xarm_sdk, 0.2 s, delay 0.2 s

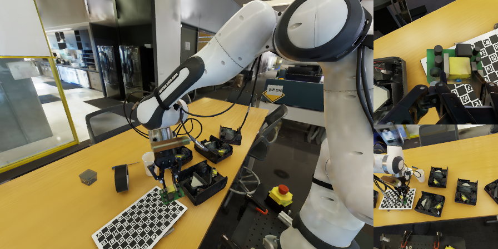R 446 172 141, -44 17 -88, 35 94 0, 35. Camera 117 462 603, 59 -68 -42, -74 -67 4
arm.set_servo_cartesian([446.4, 171.8, 141.3, 179.8, -28.0, 159.7])
arm.set_gripper_position(351)

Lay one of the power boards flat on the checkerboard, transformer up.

arm.set_servo_cartesian([452.4, 233.4, 124.0, 180.4, -35.6, 166.1])
arm.set_gripper_position(0)
